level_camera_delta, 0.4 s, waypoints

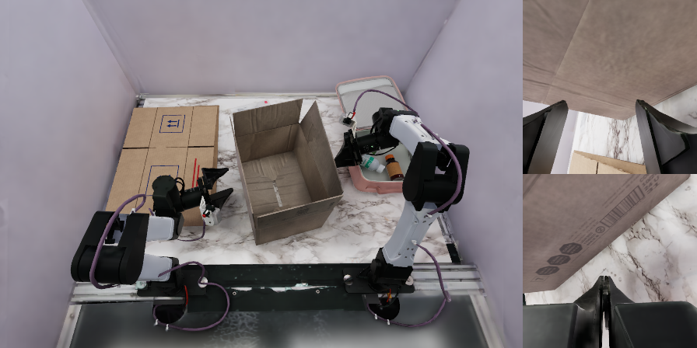R 241 748 470, -88 48 2, 27 48 84, 0. L -105 735 390, 93 8 35, 12 86 -50, 74. Camera 854, 0 87 49, 100 0 0

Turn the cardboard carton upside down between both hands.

R454500480488494526500 L516520484500500500501
